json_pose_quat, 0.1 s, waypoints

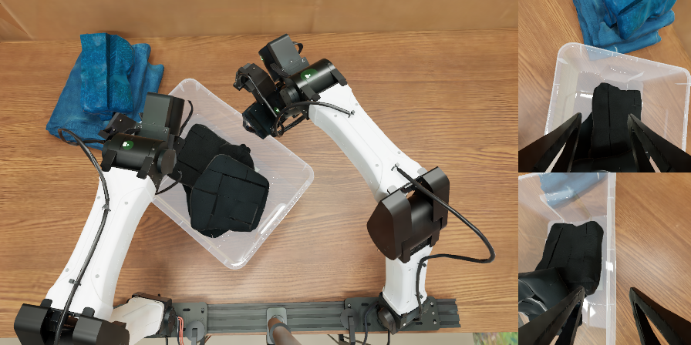R 405 35 173, 17 44 -88, 75 -64 -18, 52. L 323 239 192, 40 27 -87, 81 -54 21, 55. Camera 30 35 898, 33 -1 -94, -3 -100 0
{"right": {"position": [0.405, 0.035, 0.173], "rotation": [0.173, -0.889, -0.387, -0.172], "gripper": 0.052}, "left": {"position": [0.323, 0.239, 0.192], "rotation": [0.019, -0.842, -0.477, -0.251], "gripper": 0.055}}

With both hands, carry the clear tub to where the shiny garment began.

{"right": {"position": [0.406, 0.036, 0.174], "rotation": [0.172, -0.890, -0.385, -0.173], "gripper": 0.053}, "left": {"position": [0.263, 0.221, 0.182], "rotation": [0.058, -0.827, -0.483, -0.281]}}
